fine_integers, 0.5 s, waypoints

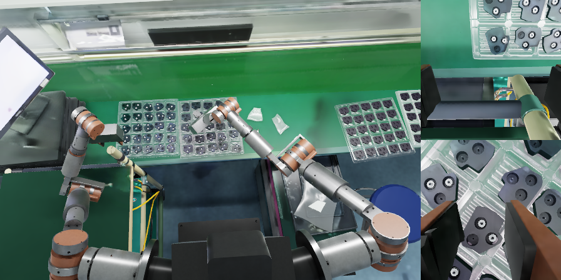R 576 76 63, 34 28 -90, 64 -77 0, 27. L 462 450 155, 0 -2 -100, 0 -100 2, 72. Camera 54 42 1263, 33 -1 -94, -6 -100 -1
57612,7577,6328,-27435,-9852,-6356,2705,46235,45001,15476,31172,77,12,7200

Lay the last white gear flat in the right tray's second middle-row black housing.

54289,1300,8432,-27442,-9854,-6339,2690,46143,45186,15367,31168,77,16,7200
